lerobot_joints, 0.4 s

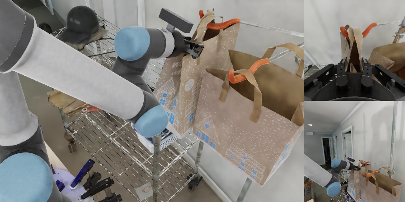R joints -197 -85 134 -201 -71 -5, 584 51 277, 89 8 -45, 5 -100 -8, 41. Camera -5 -420 785, 47 52 -71, 74 -67 0
{"j1.pos": -196.7, "j2.pos": -85.0, "j3.pos": 134.4, "j4.pos": -201.0, "j5.pos": -70.6, "j6.pos": -5.1, "grip.pos": 48}

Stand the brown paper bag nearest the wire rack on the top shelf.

{"j1.pos": -196.8, "j2.pos": -85.1, "j3.pos": 134.2, "j4.pos": -201.1, "j5.pos": -70.6, "j6.pos": -4.8, "grip.pos": 1}
